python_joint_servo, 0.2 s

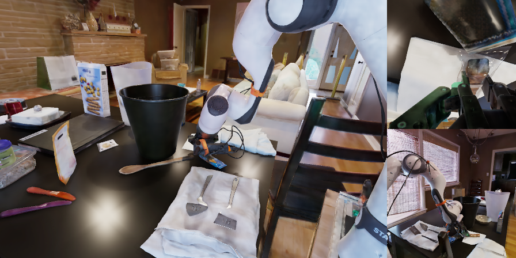R joints -2 39 -17 -111 -116 169 146, 622 -209 22, 45 -45 -77, 71 71 0, 22. Camera 157 500 479, 53 -74 -41, -80 -60 4
arm.servo_j([-0.043, 0.676, -0.302, -1.944, -2.020, 2.956, 2.544])
arm.gripper.move(0.022)

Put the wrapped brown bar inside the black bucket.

arm.servo_j([-0.041, 0.664, -0.306, -1.954, -2.016, 2.961, 2.536])
arm.gripper.move(0.000)
